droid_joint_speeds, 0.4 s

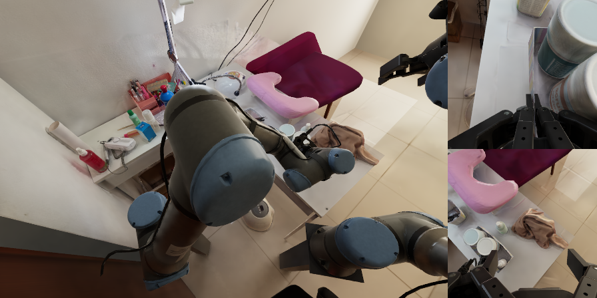R joints -73 -53 -112 -76 82 14, 369 -370 434, 49 0 -87, -1 -100 0, 87. L joints -145 -121 -108 -34 128 -105, 366 -176 52, 56 26 -78, 70 -66 28, 3. Camera -118 2 763, 56 16 -82, 16 -98 -8

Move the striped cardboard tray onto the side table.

[0.00, 0.00, 0.00, 0.00, 0.00, 0.00, 0.01, -0.01, -0.24, 0.03, 0.22, 0.00, 0.00, 1.00]
